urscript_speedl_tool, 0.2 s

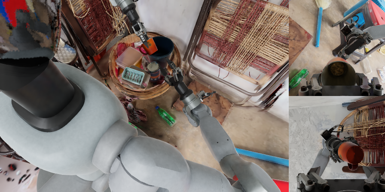R 83 590 520, -58 -40 71, -26 92 30, 86. L 17 574 615, 48 62 -62, -19 -61 -76, 63. Camera 1122, 0 86 50, 100 0 0

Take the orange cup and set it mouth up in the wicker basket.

speedl(in_tool([0.002, -0.003, -0.033, 0.00, 0.00, 0.00]), a=5) # right
rq_move(25) # right
speedl(in_tool([-0.055, -0.099, -0.097, 0.39, -0.25, -0.09]), a=5) # left
rq_move(198) # left
